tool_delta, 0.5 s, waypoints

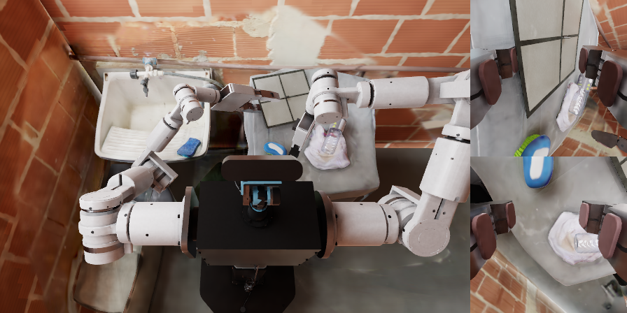R 248 1014 582, 5 99 12, 52 -12 84, 101. L 139 1038 819, 75 57 33, 63 -77 -9, 101. Camera 1152, -1 88 47, 100 1 0

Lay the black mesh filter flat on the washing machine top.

R500503500500500499500 L499469476500500500501
